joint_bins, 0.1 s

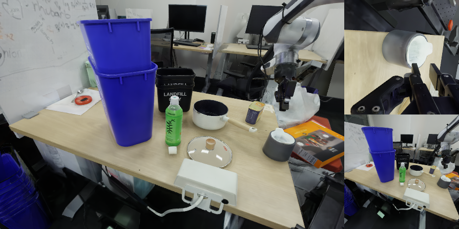R joints -12 35 -23 -99 23 86 -82, 426 -190 159, -45 54 -71, -41 58 70, 22. Camera 258 510 469, 65 -54 -53, -62 -78 3

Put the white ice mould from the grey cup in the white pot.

129 128 128 123 129 132 126 63
